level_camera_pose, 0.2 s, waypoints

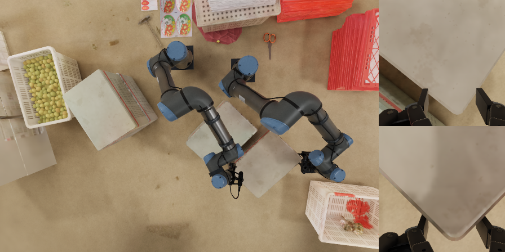R 589 1398 -390, -24 97 0, -3 -1 100, 60. L 157 1322 -471, 39 91 -13, -8 -10 -99, 59. Camera 1617, -11 99 -13, 99 11 0
R647849152476597500497499600060 L539830132539591487492490401059

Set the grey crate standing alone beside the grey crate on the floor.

R646849152476597500497499600060 L539830132539591487492490401058
